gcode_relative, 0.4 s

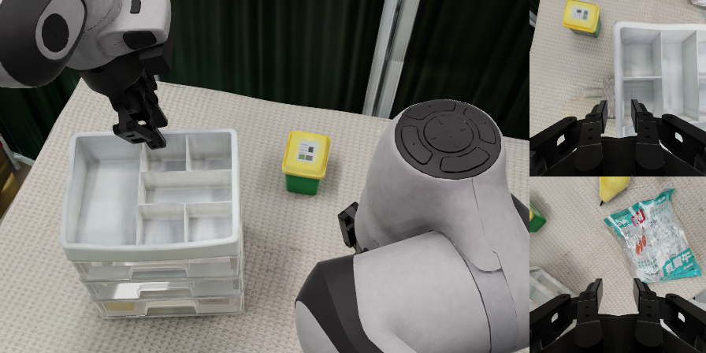R 334 -61 224, 16 1 -99, -62 -78 -11, 36. L 463 249 256, 6 -24 -97, -97 -26 0, 28. Camera 10 -2 869, 55 13 -82, 22 -97 0

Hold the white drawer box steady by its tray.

T1 G91 G1 X-23.5 Y98.4 Z-46.4 A-6.0 B-8.7 C21.6 S35.6
T2 G91 G1 X0.7 Y-4.7 Z-14.7 A0.0 B0.0 C0.0 S28.4
